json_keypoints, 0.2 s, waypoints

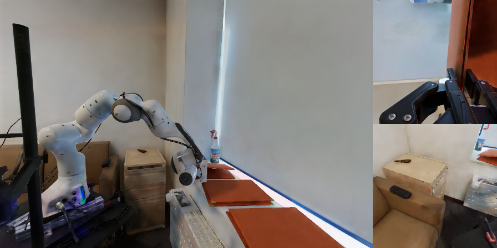R 598 -368 126, 91 36 -20, -19 -5 -98, 16. Camera -348 -858 546, 86 50 -11, 51 -86 3
{"arm": {"points": [488.5, -411.3, 149.3, 601.5, -367.5, 143.3, 594.7, -369.3, 108.3]}}

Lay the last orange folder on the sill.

{"arm": {"points": [488.4, -410.5, 149.5, 603.9, -364.9, 158.6, 591.3, -368.4, 93.4]}}
